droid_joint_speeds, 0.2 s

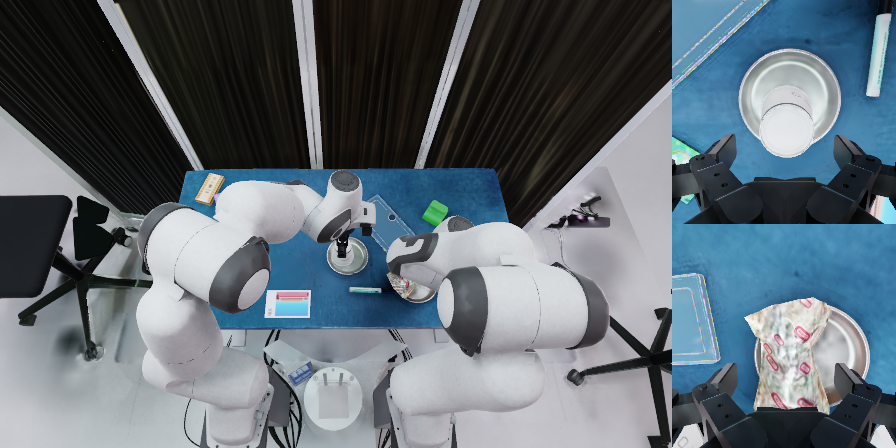R joints 16 -6 -18 -169 20 169 -8, 348 -263 80, 11 10 -99, -84 -52 -15, 85. L joints -13 11 -21 -137 8 148 6, 418 -25 110, 1 0 -100, -100 1 -1, 85. Camera -119 -9 1199, 48 0 -88, 2 -100 1

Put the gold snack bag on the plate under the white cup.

[0.09, 0.37, 0.21, 0.24, 1.58, 0.06, -1.04, 0.00, -0.02, 0.14, 0.04, 0.02, 0.10, 0.11, -0.07, 0.00]
